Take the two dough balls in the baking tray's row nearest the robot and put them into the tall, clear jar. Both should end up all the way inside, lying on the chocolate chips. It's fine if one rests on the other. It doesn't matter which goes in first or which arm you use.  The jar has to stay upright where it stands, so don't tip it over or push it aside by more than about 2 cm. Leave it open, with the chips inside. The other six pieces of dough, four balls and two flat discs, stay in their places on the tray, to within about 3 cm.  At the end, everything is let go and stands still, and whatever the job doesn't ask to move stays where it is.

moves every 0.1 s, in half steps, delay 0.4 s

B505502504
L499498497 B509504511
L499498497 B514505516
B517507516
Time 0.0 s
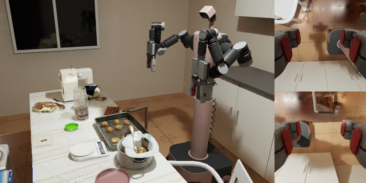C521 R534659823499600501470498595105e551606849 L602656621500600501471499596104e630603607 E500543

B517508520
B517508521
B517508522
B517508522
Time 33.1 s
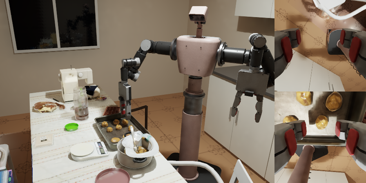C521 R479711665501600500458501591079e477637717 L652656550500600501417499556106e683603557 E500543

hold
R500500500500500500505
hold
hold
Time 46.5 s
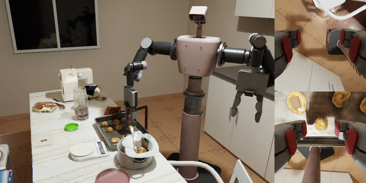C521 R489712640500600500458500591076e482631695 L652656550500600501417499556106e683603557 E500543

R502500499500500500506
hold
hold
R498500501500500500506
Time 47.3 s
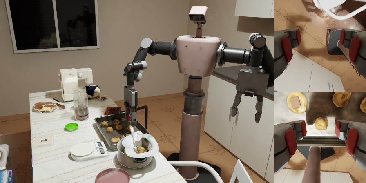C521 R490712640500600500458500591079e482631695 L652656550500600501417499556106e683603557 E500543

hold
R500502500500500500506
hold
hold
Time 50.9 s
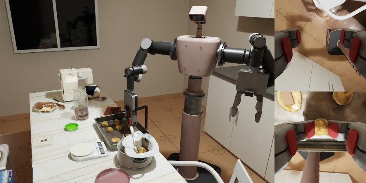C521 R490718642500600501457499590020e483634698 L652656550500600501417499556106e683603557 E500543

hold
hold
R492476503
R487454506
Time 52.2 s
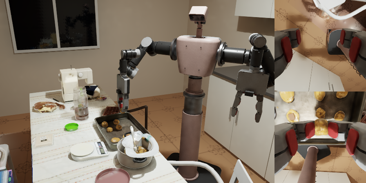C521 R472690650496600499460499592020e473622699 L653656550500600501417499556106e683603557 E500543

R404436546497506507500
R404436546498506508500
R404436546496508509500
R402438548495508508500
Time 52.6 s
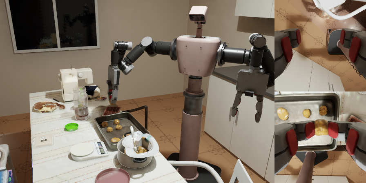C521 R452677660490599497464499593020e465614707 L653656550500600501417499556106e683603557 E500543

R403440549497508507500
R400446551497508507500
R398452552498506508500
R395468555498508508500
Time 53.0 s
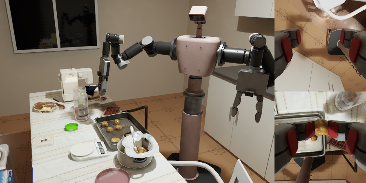C521 R432664670485599496468499595020e460603715 L653656550500600501417499556106e683603557 E500543

R392480554497508507500
R403498552497506507500
R416508546498506504500
R445528533
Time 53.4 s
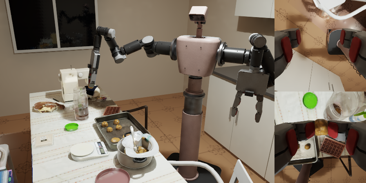C521 R410653680479598495472499596020e457592722 L653656550500600501417499556106e683603557 E500543

R470542519
R488540510
R498528504
R500514500
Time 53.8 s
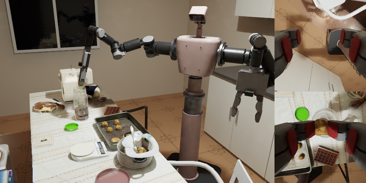C521 R391654689475597494476500597020e457587726 L652656550500600501417499556106e683603557 E500543

R500504500
hold
hold
R500500500500500500540
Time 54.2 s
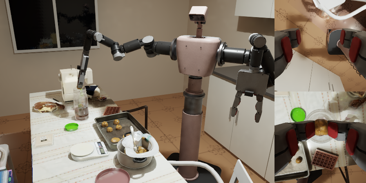C521 R388661692475597494476500597020e457589728 L652656550500600501417499556106e683603557 E500543

R500498500500500500540
R500498500500500500513
R500496500
R500484500500500500526
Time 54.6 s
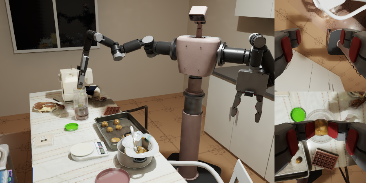C521 R388661692475597494476500597034e457590728 L652656550500600501417499556106e683603557 E500543

R500472500500500500523
R514460503500500500507
R528454503
R543458508
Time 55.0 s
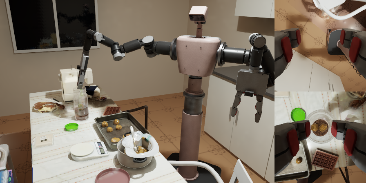C521 R388660692475597494476500597066e457589728 L652656550500600501417499556106e682603557 E500543

R554464513498498501505e500508538
R546474513e501506532
R534480512
R516490506
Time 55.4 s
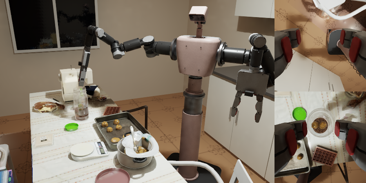C521 R393652692476597494476500597079e457586728 L652656550500600501417499556106e683603557 E500543

R504498502
hold
R500500500500500500505
hold
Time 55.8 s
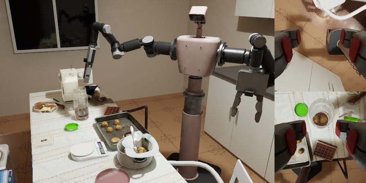C521 R401647694475597493475500597079e457587733 L652656550500600501417499556106e683603557 E500543

hold
hold
hold
hold
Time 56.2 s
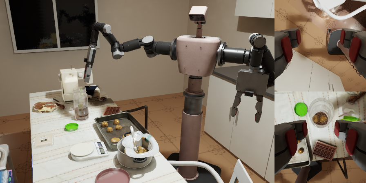C521 R402647695475597494475500597076e457587733 L652656550500600501417499556106e683603557 E500543

hold
hold
hold
hold
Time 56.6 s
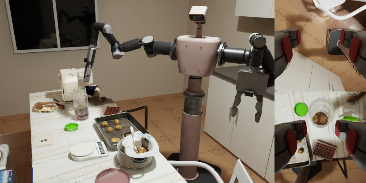C521 R402647695475597494475500597080e457587733 L652656550500600501417499556106e683603557 E500543

hold
hold
hold
hold
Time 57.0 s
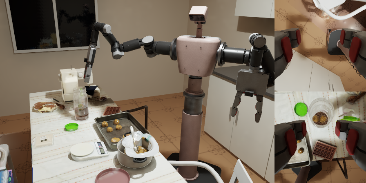C521 R402647695475597494475500597078e457587733 L652656550500600501417499556106e683603557 E500543

hold
hold
hold
hold
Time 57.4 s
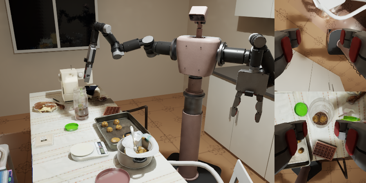C521 R402647695475597494475500597076e457587733 L652656550500600501417499556106e683603557 E500543

hold
hold
hold
hold
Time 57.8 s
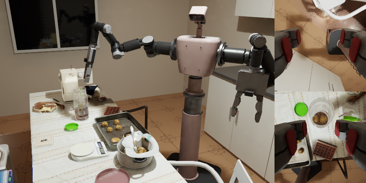C521 R402647695475597494475500597079e457587733 L652656550500600501417499556106e683603557 E500543

hold
hold
hold
hold
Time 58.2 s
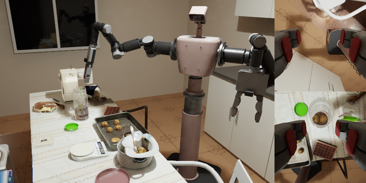C521 R402647695475597494475500597078e457587733 L652656550500600501417499556106e683603557 E500543

hold
hold
hold
hold
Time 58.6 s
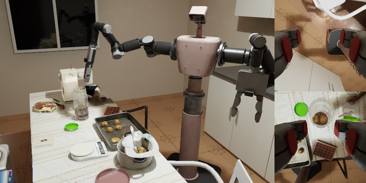C521 R402647695475597494475500597077e457587733 L652656550500600501417499556106e683603557 E500543

hold
hold
hold
hold
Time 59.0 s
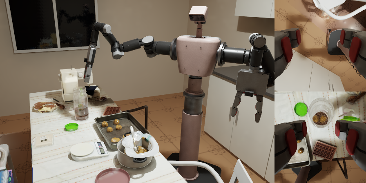C521 R402647695475597494475500597079e457587733 L652656550500600501417499556106e683603557 E500543

done
